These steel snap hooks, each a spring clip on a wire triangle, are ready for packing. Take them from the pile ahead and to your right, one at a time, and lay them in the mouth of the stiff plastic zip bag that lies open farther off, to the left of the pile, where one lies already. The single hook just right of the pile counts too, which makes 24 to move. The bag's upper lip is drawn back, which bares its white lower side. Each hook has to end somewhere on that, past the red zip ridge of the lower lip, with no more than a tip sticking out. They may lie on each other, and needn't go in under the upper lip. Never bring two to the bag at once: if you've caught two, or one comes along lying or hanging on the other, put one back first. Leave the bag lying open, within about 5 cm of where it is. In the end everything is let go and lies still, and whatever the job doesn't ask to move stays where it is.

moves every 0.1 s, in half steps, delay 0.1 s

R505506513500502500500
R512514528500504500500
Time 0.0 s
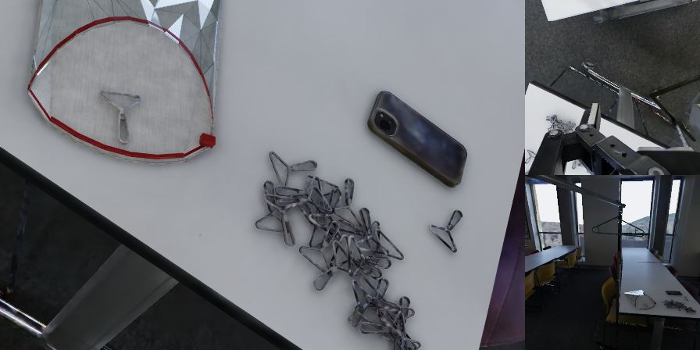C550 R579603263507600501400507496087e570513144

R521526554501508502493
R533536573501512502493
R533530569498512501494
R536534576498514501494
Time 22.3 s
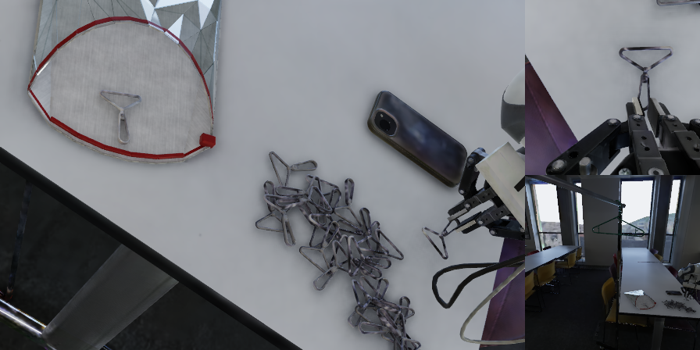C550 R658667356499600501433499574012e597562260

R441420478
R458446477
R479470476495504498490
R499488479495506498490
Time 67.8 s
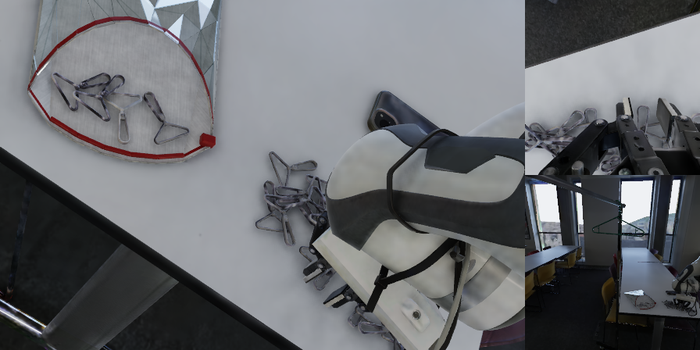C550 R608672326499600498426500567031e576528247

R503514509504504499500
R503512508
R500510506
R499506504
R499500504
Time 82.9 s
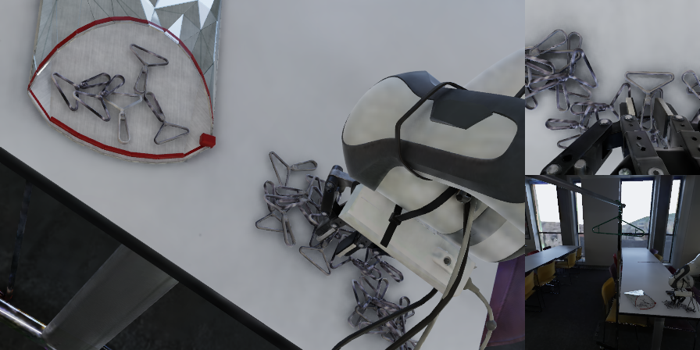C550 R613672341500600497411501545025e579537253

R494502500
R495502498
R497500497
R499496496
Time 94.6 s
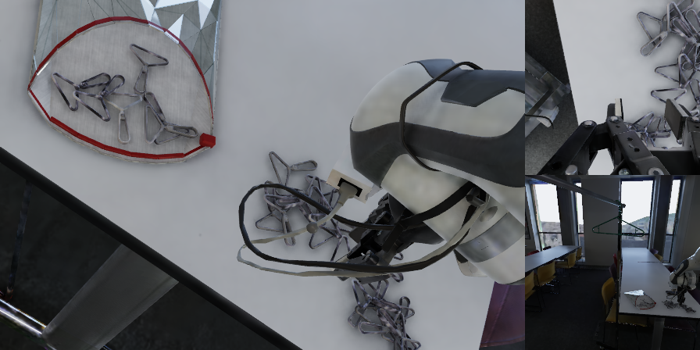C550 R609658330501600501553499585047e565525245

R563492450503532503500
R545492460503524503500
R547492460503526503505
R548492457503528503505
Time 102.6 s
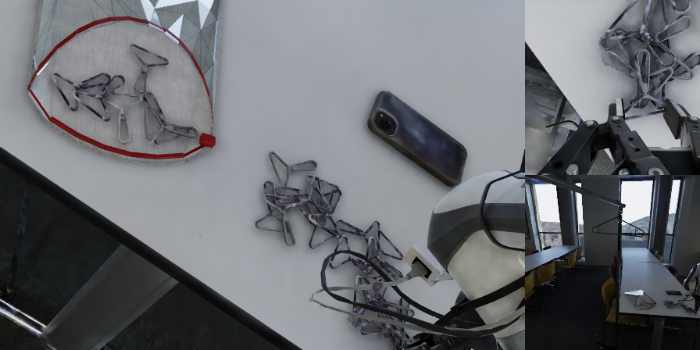C550 R636672312500600501582500557044e575531249

R501488502
R501480502
R503460501
R503444501
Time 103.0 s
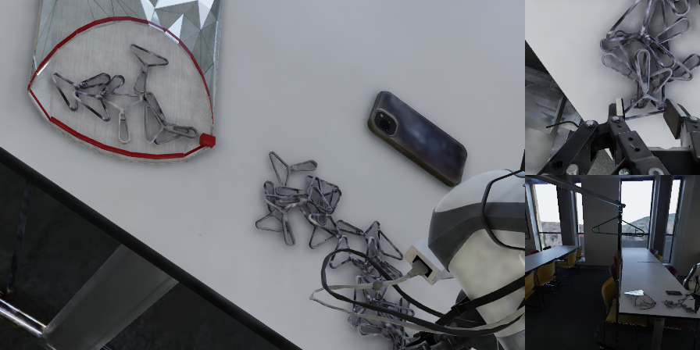C550 R635671312500600501582500557044e575530248

R506424506
R508410510
R509410520494502500490
R515416529494502500490
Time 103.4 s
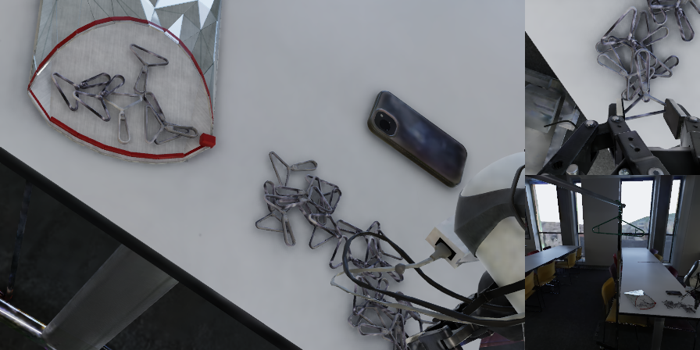C550 R636662315500600503581498558044e574526245

R513444523494502500490
R513470512493502498490
R511490502491502499490
R511498496491502499490
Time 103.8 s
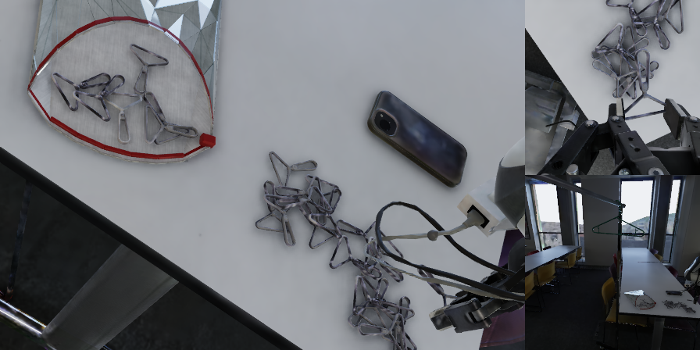C550 R636653318499600504581498558044e574523242

R512498498491502499490
R513498500490502497490
R513498502492502496490
R510502503
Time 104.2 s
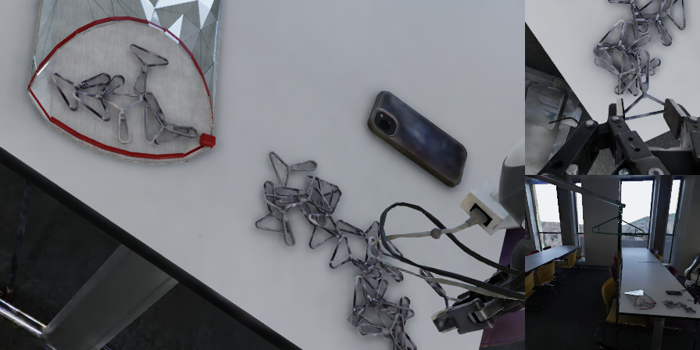C550 R636653317499600502582500557044e574523242

R508506504
R505508502
R504508501
R502504499
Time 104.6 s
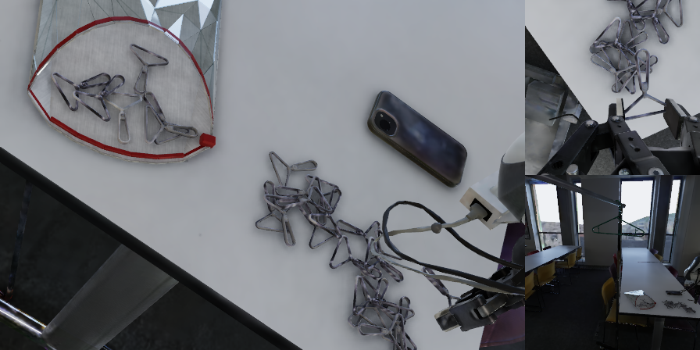C550 R637653318500600500582500557044e573524243

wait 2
R498496501
R498496501
R497496499
R497498499
R497498499
R497498499
R497498499
R482498504
R467498508503498501490
R440500515
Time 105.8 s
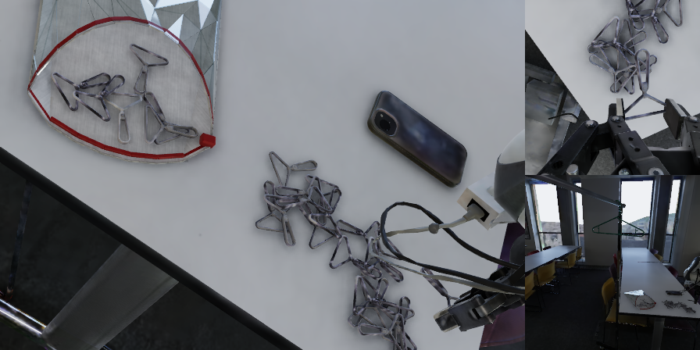C550 R637654318501600499582500557044e573524243

R418502519504496501490
R428502513
R423502515504496501490
R421502516504496501490
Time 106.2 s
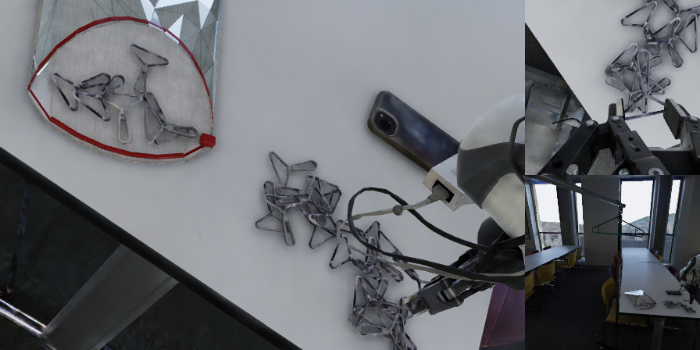C550 R627654322500600499581500559044e569524243

R413500518506496500490
R407500520506496500490
R403502520506496500490
R405502519506496500490
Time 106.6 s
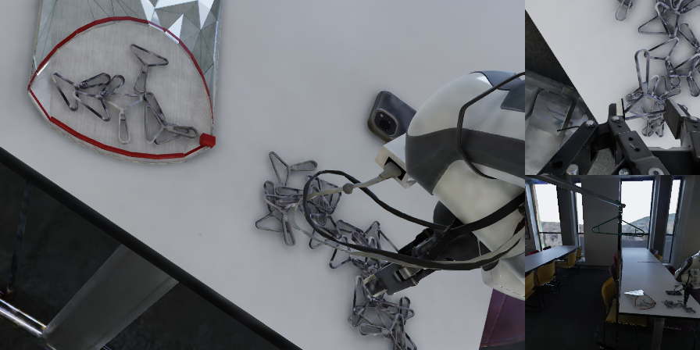C550 R617655325500600500579500561044e565523243

R434500511506498500490
R436500510506498500490
R432500512506498500490
R419500516506496500490
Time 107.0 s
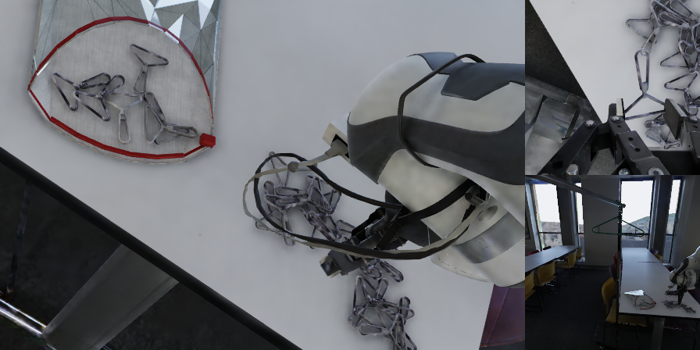C550 R603656329499600501578500562044e561523242

R434500513506496498490
R431500514506496498490
R427500516506498498490
R419502518506496500490
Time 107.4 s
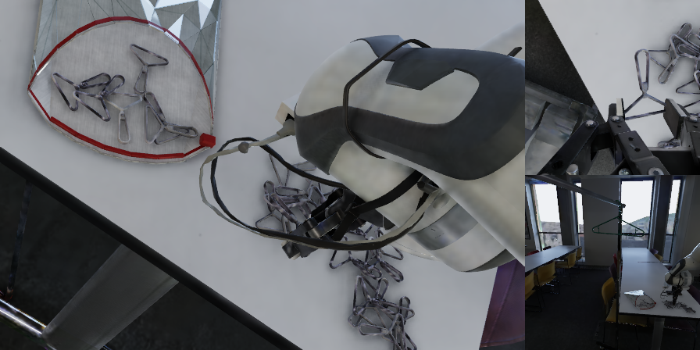C550 R592656332500600503577499564044e557523241

R439502513
R435502515
R432502518504498499490
R420502525506496498490
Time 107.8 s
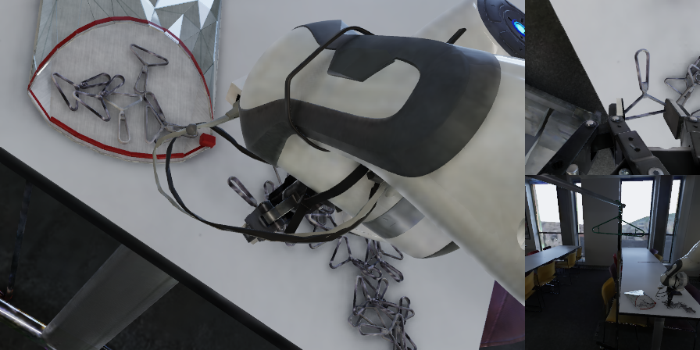C550 R581656334499600503575498566044e554523241

R438502522506498498490
R435504527506498498490
R434508530506496498490
R424510538506496498490
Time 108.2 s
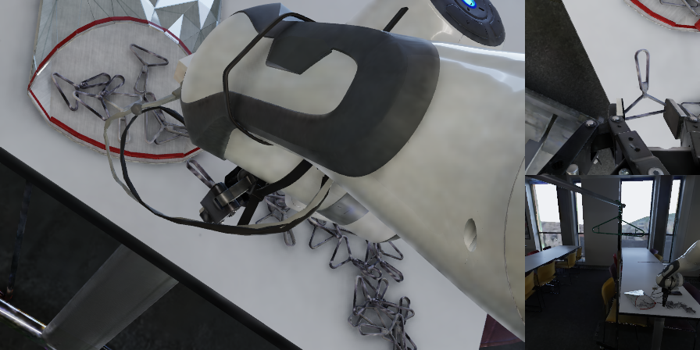C550 R569656336499600504574498567044e550523240

R444512533
R442518540
R440522547504496499490
R431526557504496499490
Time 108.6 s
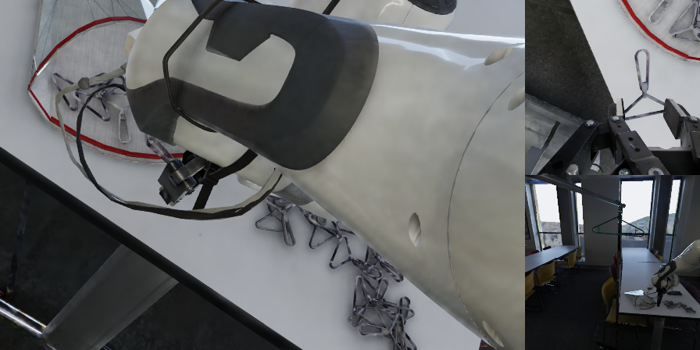C550 R559655339499600506573497568044e547524240

R448524546
R449528552503498497490
R447530559501498497490
R439532568501496497490
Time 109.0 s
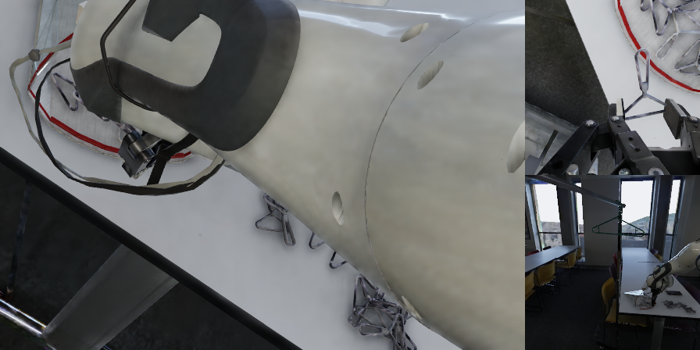C550 R550657345499600508572495570044e544528243

R454530555
R463538564
R469544575499498498490
R473546584
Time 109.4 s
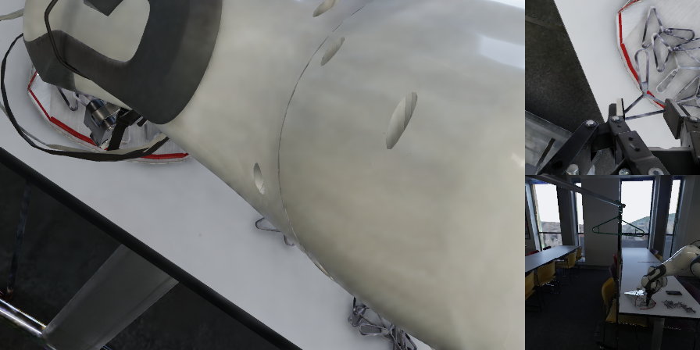C550 R542659353499600509570494571044e541534247

R481554590
R492562590
R500560578
R502556565
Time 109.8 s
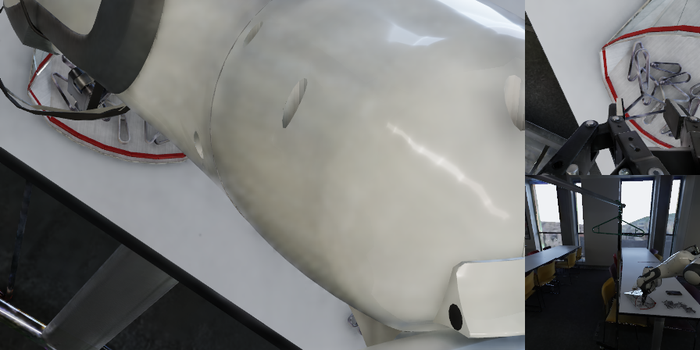C550 R539664363500600509570493572044e539543253

R501546544
R496536529
R493526517
R493520511
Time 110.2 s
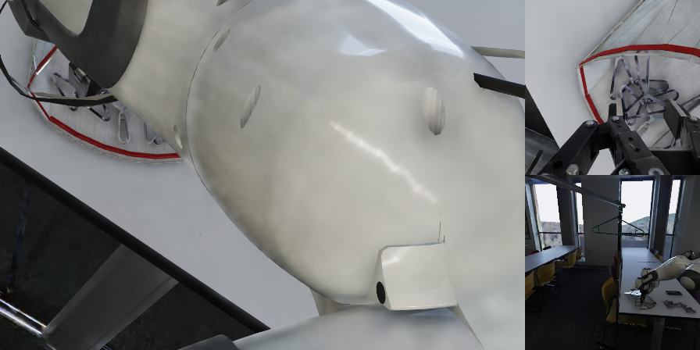C550 R540668369501600509569493572044e540551257

R494516508499500504514
R496514506499500504510
R498514505499500504510
R499512504
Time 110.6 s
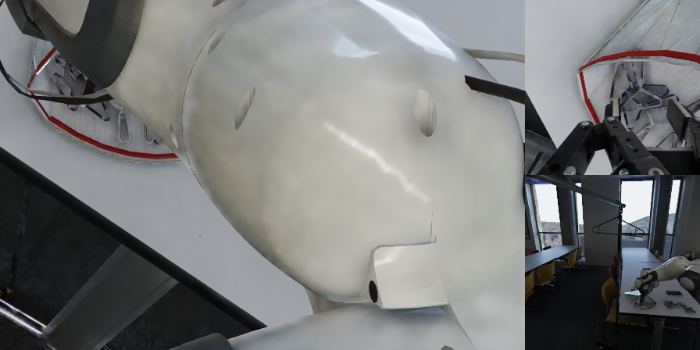C550 R539669369501600509569493572051e540551258

R501494502
R499476498
R497456469
R496440442498496501500
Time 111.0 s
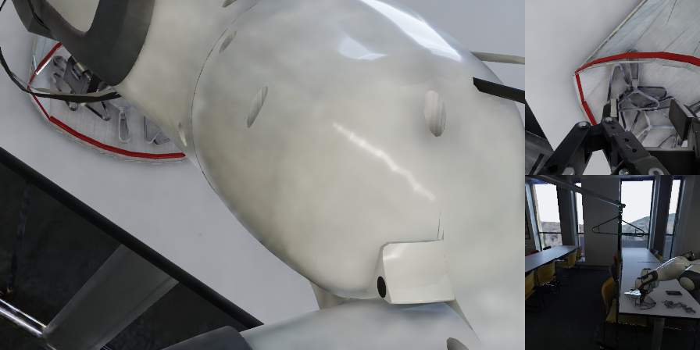C550 R540669370499600509570494571054e541551258

R510436414497492499500
R523436392497488497500
R536440381497484497500
R533454401499486498500
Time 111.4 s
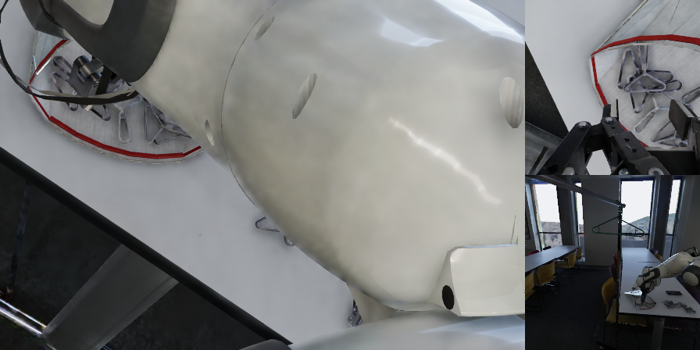C550 R540663364499600508569495573054e541544254

R547466407499484498493
R562474412501482497493
R576478409501480497495
R564480424501484497500
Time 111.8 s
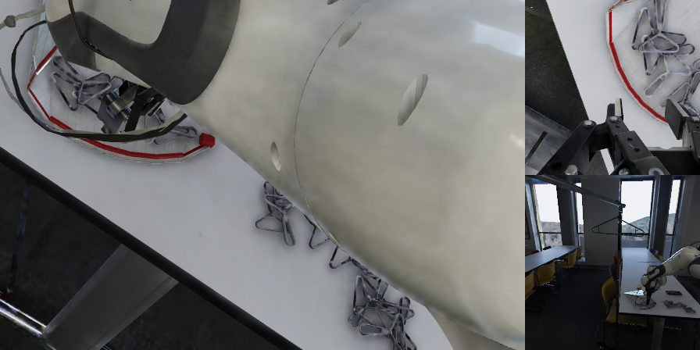C550 R545660356499600506565496576047e543536250

R568478429502484499500
R574478433502482499500
R585478434502482499500
R570480441502484499500
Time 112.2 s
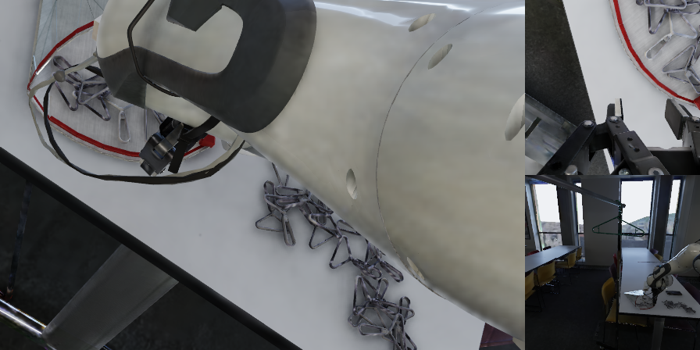C550 R555659348500600505560496580047e547531247

R572482447502484499493
R575482450502482499493
R586484450501480497495
R569484456501484497500
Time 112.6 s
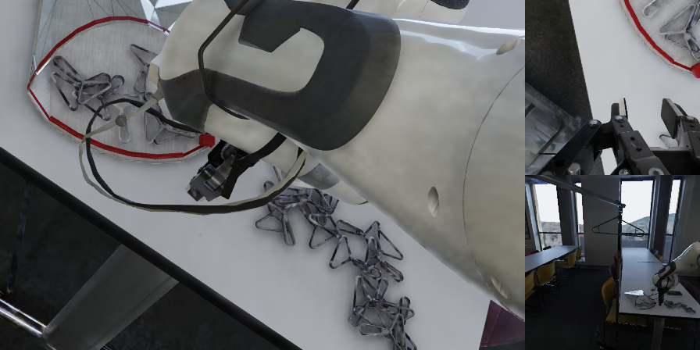C550 R568658343499600504554497584040e552527245

R574484457502484499500
R576486458502482499500
R586486454502480499500
R568486459502484499500
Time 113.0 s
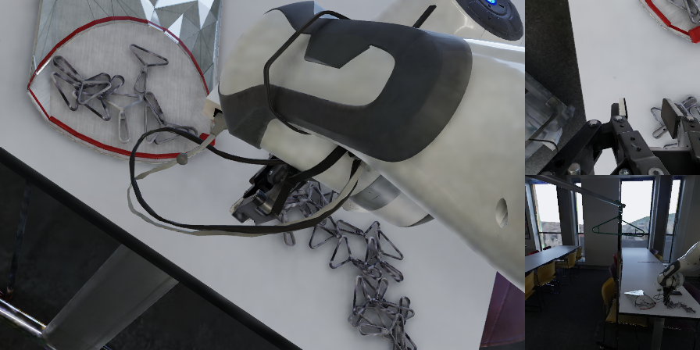C550 R578658340500600503550497587040e556526245

R571486460502484499494
R572486459502482499494
R580486457499480498495
R564486460500484500500
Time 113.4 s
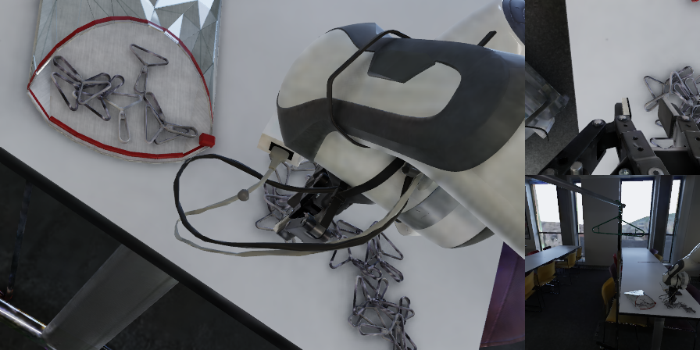C550 R590658337499600503544498590034e561525245

R568486459500484500500
R569486456500482500500
R579486453498480501500
R561488457498484501500
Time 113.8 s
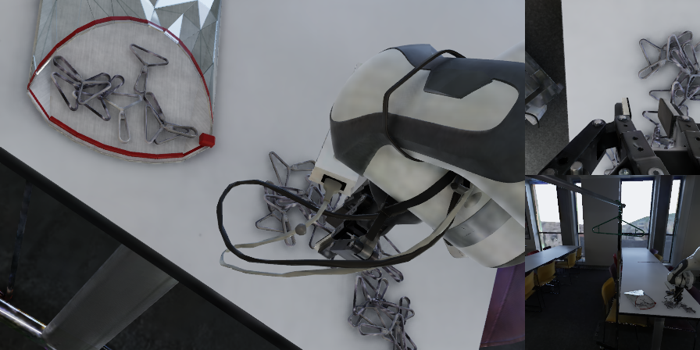C550 R604658334500600503538498593034e566525245

R564488458498484501490
R566488459498482501490
R571488460498482501492
R557488465498484501500
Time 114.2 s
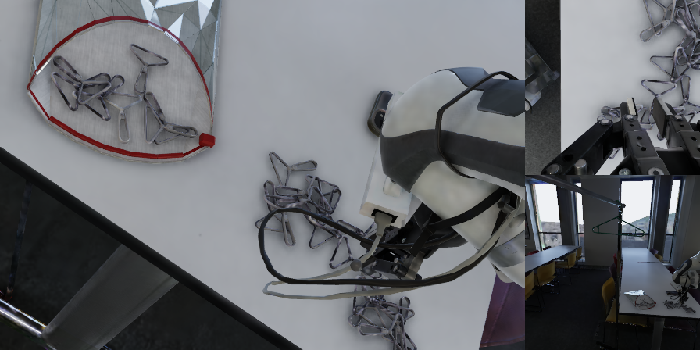C550 R615658331500600502532498595024e570525245

R551488469498486501500
R541488473498486501500
R536490476496486501500
R532492478496488501500
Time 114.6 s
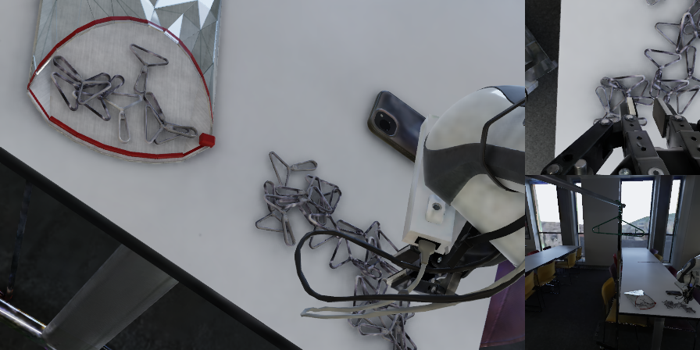C550 R624657328500600502528498596024e574525244

R527494480498488501500
R519496483497490499500
R515498484497490499500
R514498485497492499500
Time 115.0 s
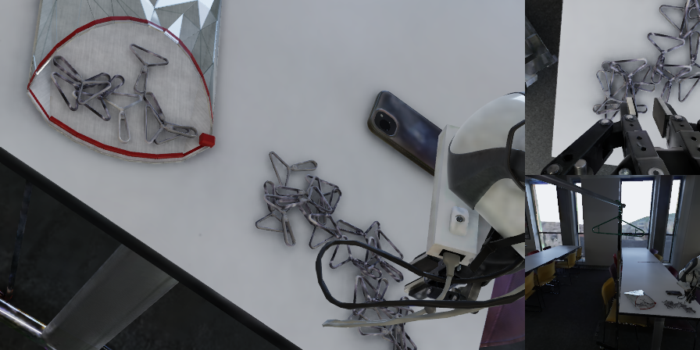C550 R629657326500600501525499597024e576525244

R516498486498492501500
R520500484498492501500
R520500484498492501500
R512502487498492501500
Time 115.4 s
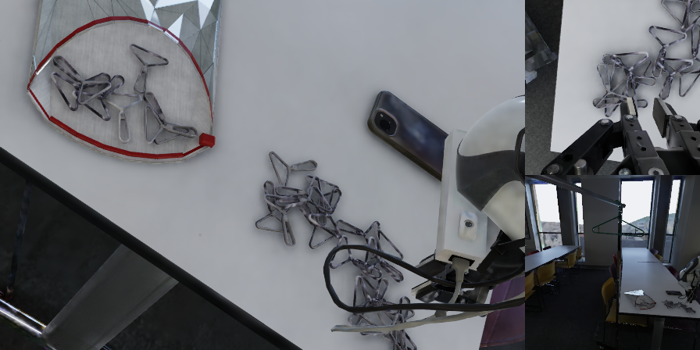C550 R631656326500600501524499597024e577525244

R507502489498494501500
R501502491498494501500
R499502492498494501500
R499502490498494501500
R499502490498494501500
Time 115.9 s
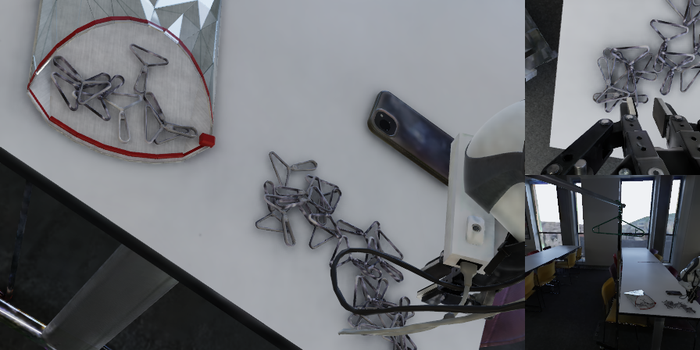C550 R632656325500600501523499597024e577525244

R499500492
R499500492
R500500494
R500500494
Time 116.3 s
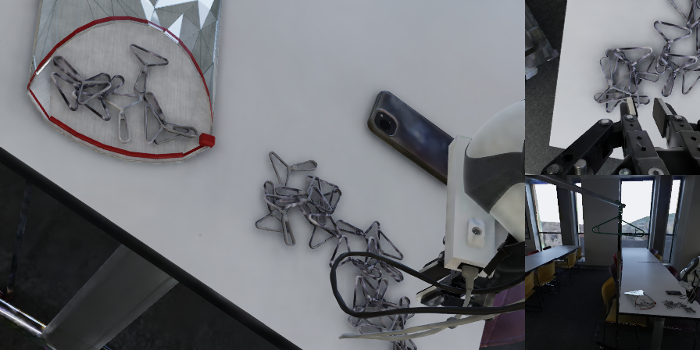C550 R632656325499600500520500598024e577525244

R500500494
R501500496
R501498496
hold
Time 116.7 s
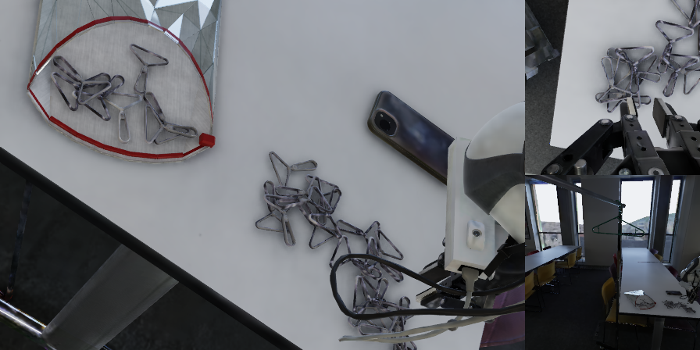C550 R632657324499600500520500598024e577525244

hold
hold
hold
hold
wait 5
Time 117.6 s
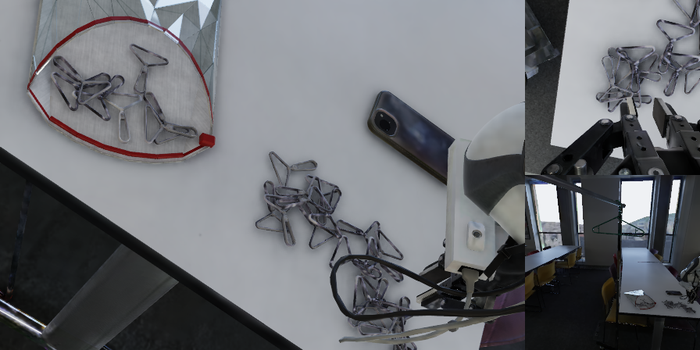C550 R632657324499600500520500598024e577525244

hold
R498508501
R496516501502502499500
R494530502502504499506
R495542504502506499506
R494552508502506499505
R496558512502506499500
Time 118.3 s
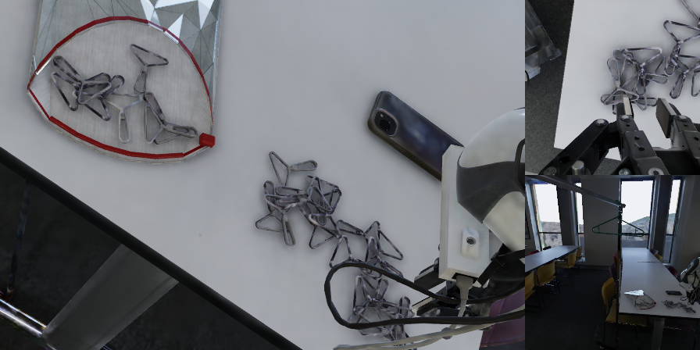C550 R631659322499600499520501598030e577526244

R497556516504508499500
R500552519504508501500
R500546519504508501500
R500542519504506501500
